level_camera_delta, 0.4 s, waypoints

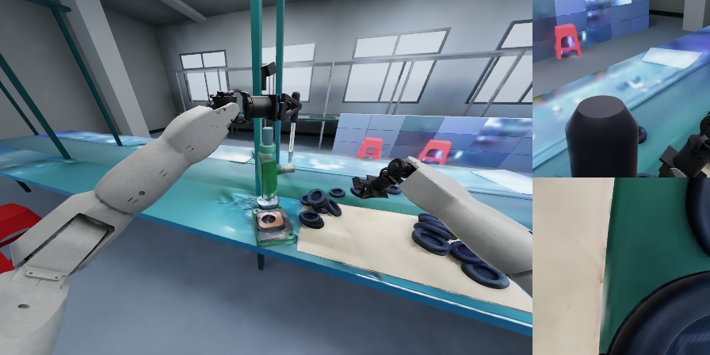R 457 415 575, -14 88 46, 14 -44 89, 19. L 84 30 515, 91 0 42, 42 1 -91, 51. Base. Camera 506, 0 48 88, 100 0 0

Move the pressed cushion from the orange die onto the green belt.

R534530537499505500487 L500500500500500500501 B500500500
